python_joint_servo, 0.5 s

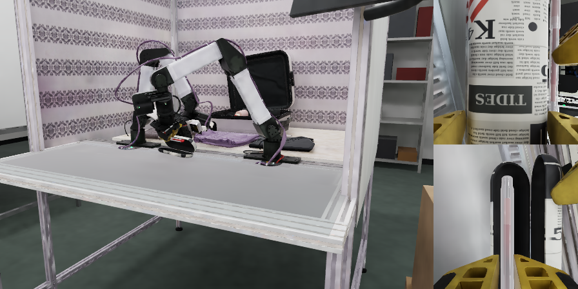R joints 130 120 94 -74 35 54, -162 30 84, 53 27 -81, 84 -26 47, 9. L joints -67 100 40 -46 66 30, -73 66 53, -89 -20 -40, -43 11 90, 60. Camera -1213 -687 312, 88 44 -20, 45 -89 0
right.servo_j([2.267, 2.097, 1.639, -1.287, 0.606, 0.942])
right.gripper.move(0.009)
left.servo_j([-1.172, 1.753, 0.693, -0.804, 1.151, 0.530])
left.gripper.move(0.060)

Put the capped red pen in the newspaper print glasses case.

right.servo_j([2.247, 2.201, 1.719, -1.327, 0.662, 0.936])
right.gripper.move(0.001)
left.gripper.move(0.054)
